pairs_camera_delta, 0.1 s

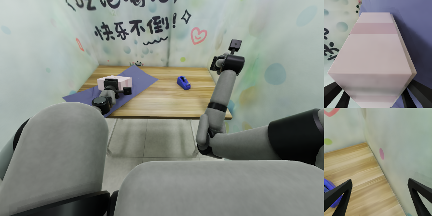R 339 -228 622, 35 -31 88, 92 31 -26, 89. L -291 -136 708, -12 -44 89, -7 90 44, 69. Base. Camera 513, 2 -69 -73

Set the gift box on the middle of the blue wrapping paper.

R: position x=+0 y=+0 z=+0 rotation rx=-0.1 ry=+0.0 rz=+0.0 grip=+1 | L: position x=+1 y=+5 z=+7 rotation rx=+0.8 ry=+0.1 rz=+0.6 grip=-4
